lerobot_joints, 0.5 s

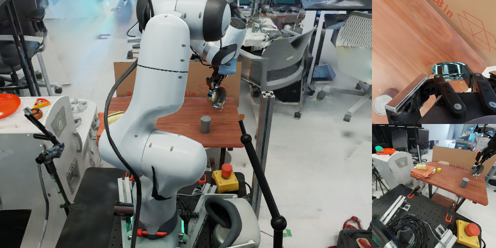R joints -15 24 -1 -112 30 150 88, 667 -155 136, 35 17 -92, 75 -64 17, 37. Camera -554 -116 845, 80 6 -60, 7 -100 0
{"j1.pos": -14.8, "j2.pos": 24.1, "j3.pos": -0.9, "j4.pos": -112.2, "j5.pos": 29.8, "j6.pos": 150.4, "j7.pos": 88.3, "grip.pos": 42}

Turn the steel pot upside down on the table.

{"j1.pos": -34.2, "j2.pos": 26.7, "j3.pos": 13.9, "j4.pos": -112.8, "j5.pos": 66.8, "j6.pos": 146.4, "j7.pos": 59.9, "grip.pos": 1}
